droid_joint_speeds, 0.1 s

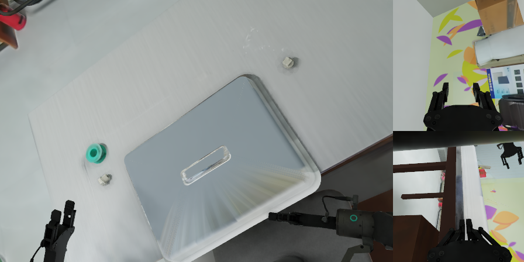R joints -9 44 -61 -71 -84 -11 -61, 160 -73 2, 37 93 -3, 3 2 100, 4. L joints 60 63 -2 -100 65 5 73, 267 291 255, 74 -61 30, 45 10 -89, 46. Camera 98 -245 844, 34 31 -89, -24 -88 -40

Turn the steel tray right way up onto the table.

[0.00, 0.13, 0.07, -0.27, 0.10, -0.10, 0.14, 1.00, 0.00, 0.00, 0.00, 0.00, 0.00, 0.00, 0.00, 0.36]
